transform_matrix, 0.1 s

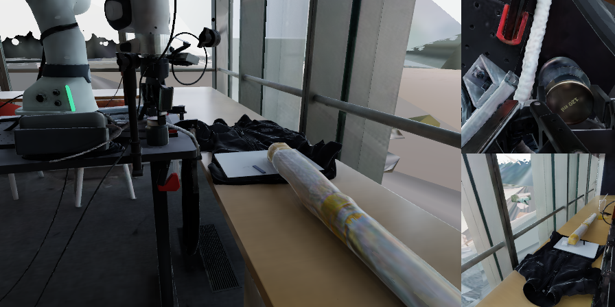R 247 -204 174, 0 0 -100, 42 -91 -1, 49. Camera 243 -1041 357, 23 92 -32, 97 -24 1
matrix: 0.908 0.419 -0.005 0.247 0.419 -0.908 0.005 -0.204 -0.002 -0.006 -1.000 0.174; gripper: 0.049

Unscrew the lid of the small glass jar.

matrix: 0.907 0.421 -0.007 0.246 0.421 -0.907 0.000 -0.208 -0.006 -0.003 -1.000 0.172; gripper: 0.009
